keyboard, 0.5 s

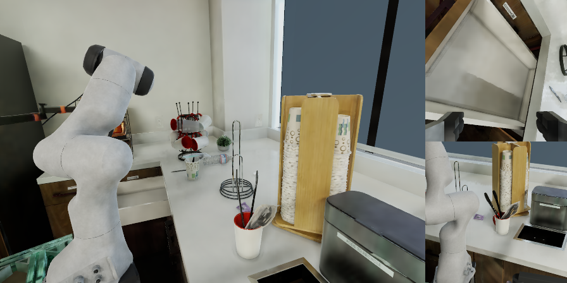R -511 437 976, 40 78 47, 57 -62 54, 72. Camera 506, -1 26 97, 100 4 0

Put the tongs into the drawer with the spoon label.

> d173 r25 w10 k8 e10 l13 z2
